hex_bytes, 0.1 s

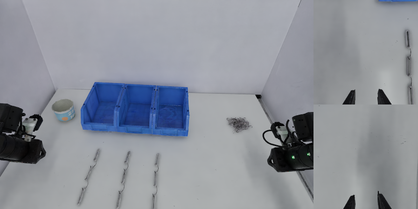R 385 562 389, -4 88 48, 100 0 8, 30. L -373 561 411, 5 87 49, 100 -1 -9, 30. Camera 706, 1 65 76, 100 -2 0

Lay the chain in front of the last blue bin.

800800800800800800AD2800800800800800800AEE
